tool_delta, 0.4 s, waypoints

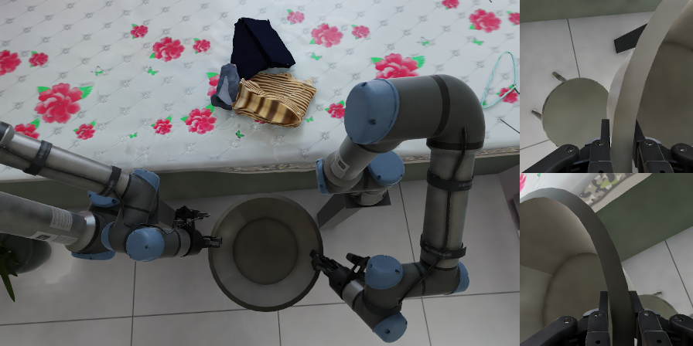R 165 1010 65, -42 70 58, 79 59 -14, 20. L -153 1011 110, 43 89 14, 90 -41 -13, 19. Camera 1106, -1 95 32, 100 1 0

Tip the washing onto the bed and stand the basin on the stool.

R487512512500500500481 L484491516500500500481
